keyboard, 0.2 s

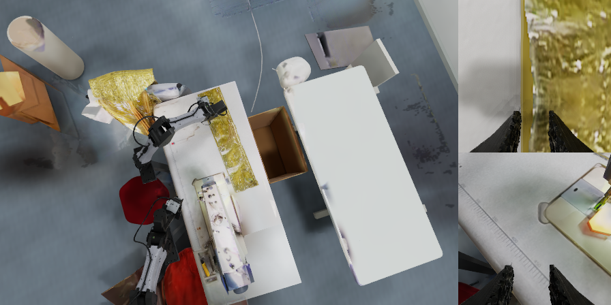R -265 1348 -103, 34 65 67, 89 0 -45, 31. L -129 1413 385, -14 94 30, 93 2 36, 25. Camera 1436, 0 99 11, 100 0 0

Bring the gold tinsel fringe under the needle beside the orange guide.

R> x1 L> f1 x8
